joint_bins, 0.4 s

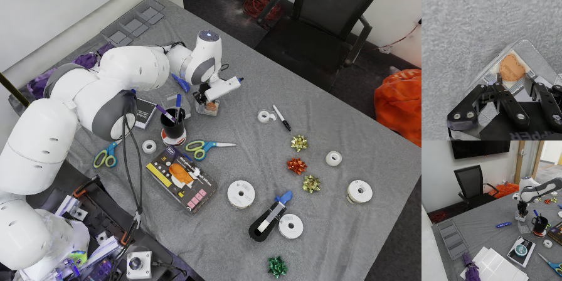R joints 1 55 1 -76 -4 129 -69, 719 11 37, -6 -4 -100, -95 32 4, 41. Camera 193 -443 1052, 35 29 -89, 64 -77 0

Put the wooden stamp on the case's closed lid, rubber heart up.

129 117 129 125 128 120 130 2
